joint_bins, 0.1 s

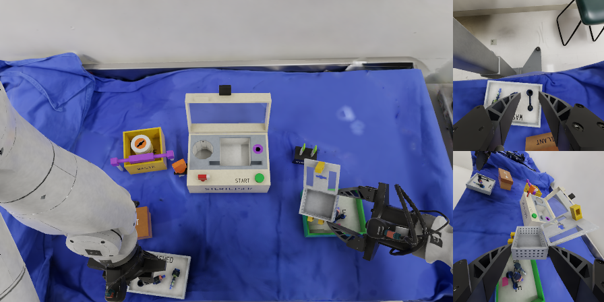R joints -13 23 -28 -131 17 -15 24, 260 -212 135, 42 69 -58, 89 -19 42, 60. L joints -40 -80 89 -137 7 -13 -7, 125 214 63, -34 0 -94, 4 100 -2, 42. Camera 115 21 825, 37 0 -93, -1 -100 0

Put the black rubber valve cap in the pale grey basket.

125 117 125 132 131 125 122 54 128 128 128 128 128 128 128 119
